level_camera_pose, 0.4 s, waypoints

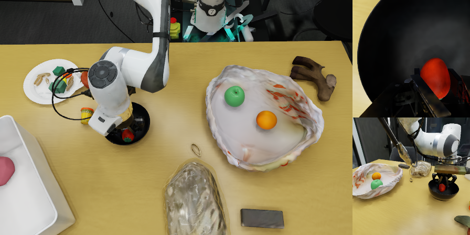R -170 786 348, 0 100 0, 99 0 16, 39. Camera 818, 0 88 47, 100 0 0
R457696337500600500599500516039

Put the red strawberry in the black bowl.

R458697337500600500599500516056
